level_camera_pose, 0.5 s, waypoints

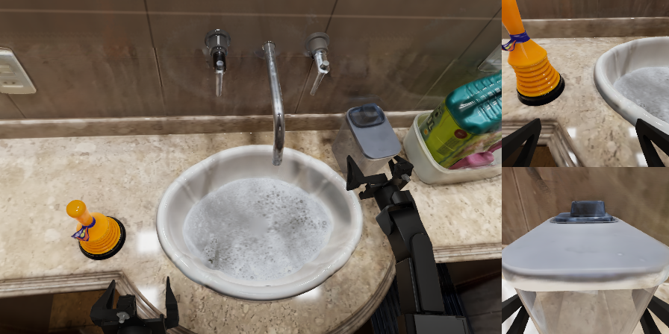R 355 706 419, -24 3 97, 97 -1 24, 99. L -140 730 120, -8 35 93, 100 0 8, 99. Base. Camera 794, 9 88 47, 100 -10 0
R589676355476503597597499524099 L465683280492535593600500508099 B500500500

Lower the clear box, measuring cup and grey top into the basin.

R589678358476504597597499524072
